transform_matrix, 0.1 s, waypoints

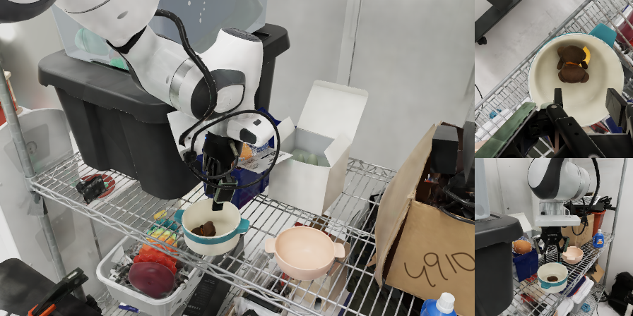R 628 52 110, -11 13 -99, 61 79 4, 50. Camera 84 -394 672, 68 48 -55, 58 -81 0
matrix: -0.784 0.611 -0.105 0.628 0.599 0.791 0.125 0.052 0.160 0.035 -0.987 0.110; gripper: 0.050

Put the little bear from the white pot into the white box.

matrix: -0.741 0.662 -0.117 0.628 0.648 0.750 0.136 0.048 0.177 0.025 -0.984 0.092
